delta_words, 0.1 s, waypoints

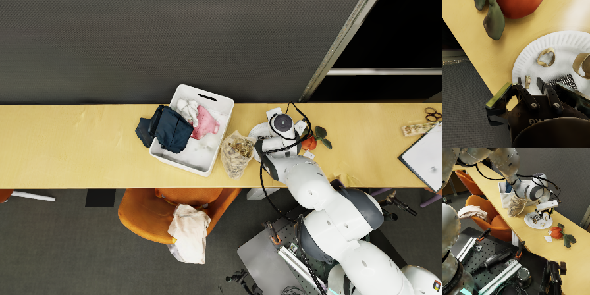R 268 1149 440, 13 96 25, -47 28 -84, 46. Camera 1182, -1 95 30, 100 1 0

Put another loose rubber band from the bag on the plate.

R right 7 up 66 near 14 tipnear 1 close 1
